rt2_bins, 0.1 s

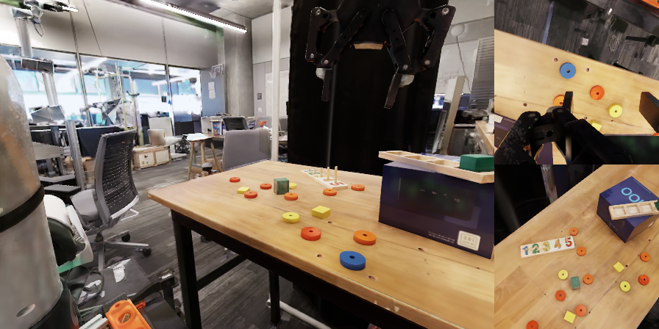R 363 -158 241, -9 13 -99, -41 90 16, 65. Camera 62 -304 232, 63 75 -21, 76 -65 -3

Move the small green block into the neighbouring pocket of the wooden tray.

0 146 119 125 125 125 142 53
